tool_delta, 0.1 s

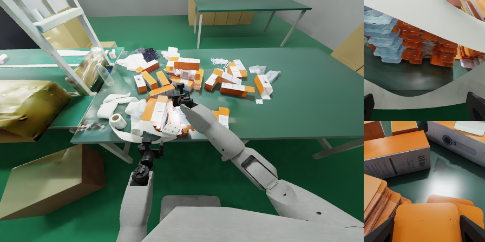R -27 551 569, -24 54 81, 97 6 25, 64. L -171 629 277, 3 41 91, 100 -4 -2, 89. Camera 664, -1 82 57, 100 1 0

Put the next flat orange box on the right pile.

R503499499501502501488 L498501500500500500500
